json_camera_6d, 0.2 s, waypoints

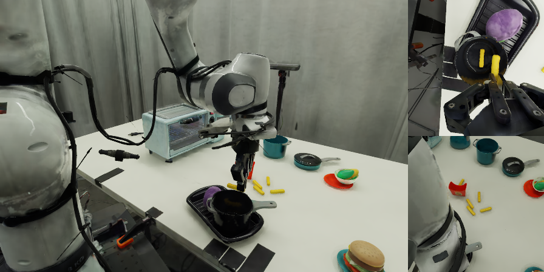R 106 139 635, -2 93 36, 47 -30 83, 11. Camera 496, 0 -93 -37
{"arm": {"position": [0.106, 0.139, 0.635], "rotation": [-0.880, -0.188, 0.436, 0.474, -0.304, 0.826], "gripper": 0.011}}

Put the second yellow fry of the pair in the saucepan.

{"arm": {"position": [0.087, 0.181, 0.640], "rotation": [-0.872, -0.165, 0.461, 0.489, -0.342, 0.802], "gripper": 0.000}}
